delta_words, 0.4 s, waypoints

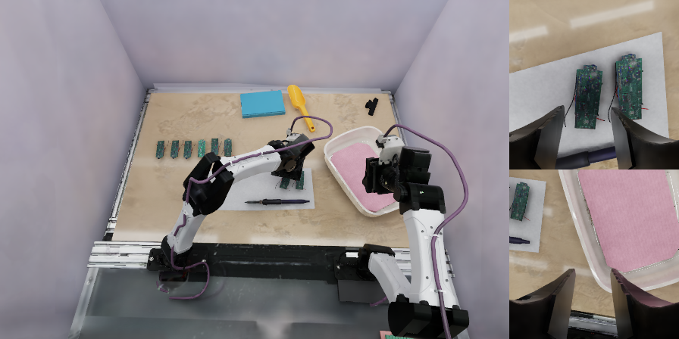R 339 765 376, -10 72 68, 99 0 14, 39. L 101 924 478, 14 89 43, 97 -3 -25, 50. Camera 977, -2 88 48, 100 2 0

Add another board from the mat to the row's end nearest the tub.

R right 0 tipaway 0 open 1 L right 3 down 8 near 1 cw 6 tipleft 1 open 1
